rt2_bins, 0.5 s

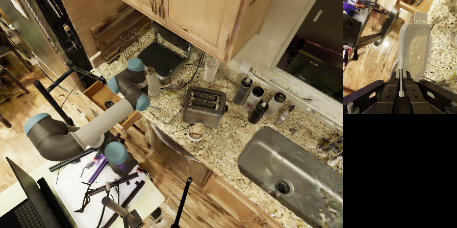R 311 67 270, -6 -13 -99, 90 43 -11, 3. Camera -110 -497 1435, 35 30 -89, 65 -76 0

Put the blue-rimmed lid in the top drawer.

0 61 218 104 166 131 178 255
